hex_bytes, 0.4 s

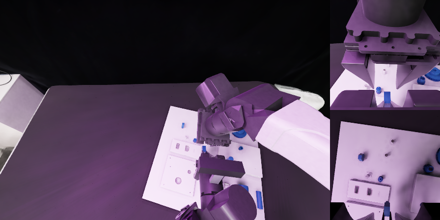R 130 434 151, -1 96 29, 99 4 -11, 36. L 130 472 128, 13 27 96, 99 -2 -13, 9. Camera 547, 0 84 54, 100 0 0

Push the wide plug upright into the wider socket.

794A9F7A080478C83E5A685F7C28027D280882BFFF
